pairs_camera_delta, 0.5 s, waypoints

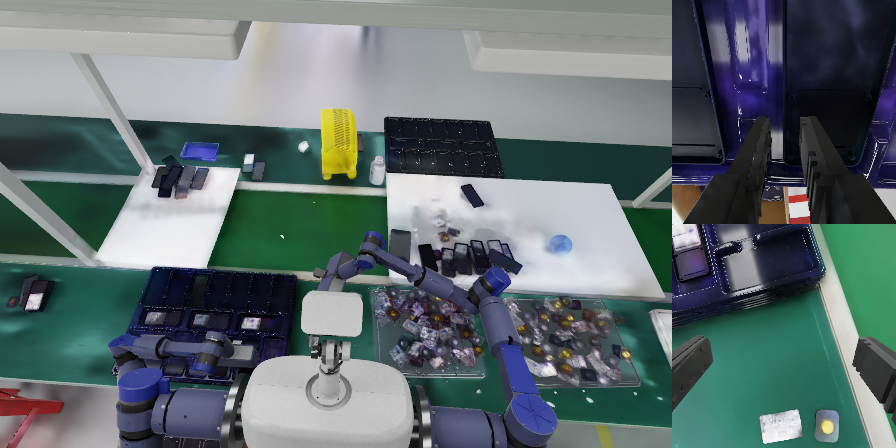R -55 201 1225, -49 34 81, 34 -78 53, 73. L -319 458 1186, -1 56 83, 100 5 -2, 14. Camera 1308, 1 -56 -83

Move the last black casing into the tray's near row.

R: position x=-1 y=+2 z=+2 rotation rx=-0.7 ry=+0.3 rz=+0.4 grip=+1 | L: position x=+0 y=-9 z=-6 rotation rx=+0.0 ry=+0.1 rz=+0.0 grip=+4
